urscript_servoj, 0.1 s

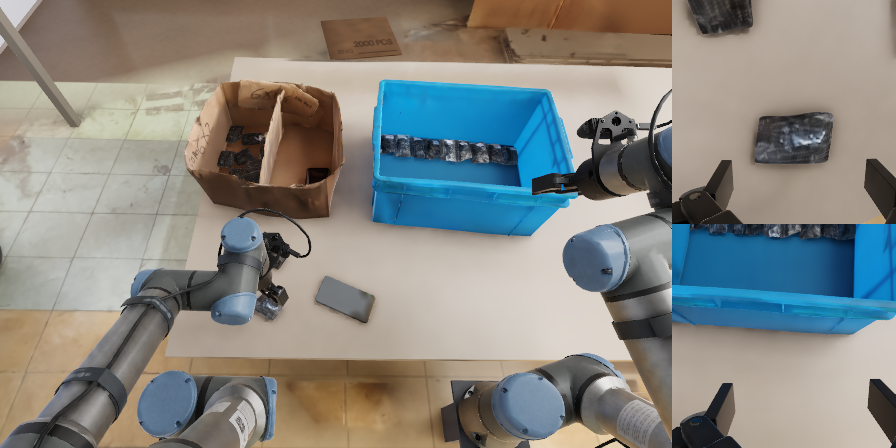R joints -73 -54 -112 -78 83 14, 369 -411 417, 46 1 -89, 1 -100 0, 88. L joints -91 -69 -144 -56 90 28, 272 212 84, 0 -1 -100, -50 -86 0, 87. Camera -99 43 1022, 53 -2 -85, 0 -100 2
servoj([-1.2751, -0.9425, -1.9500, -1.3546, 1.4452, 0.2400]) # right
rq_move(0) # right
servoj([-1.5920, -1.2060, -2.5184, -0.9860, 1.5700, 0.4935]) # left
rq_move(1) # left

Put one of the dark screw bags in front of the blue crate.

servoj([-1.6142, -1.2792, -2.5681, -0.8645, 1.5765, 0.4690]) # left
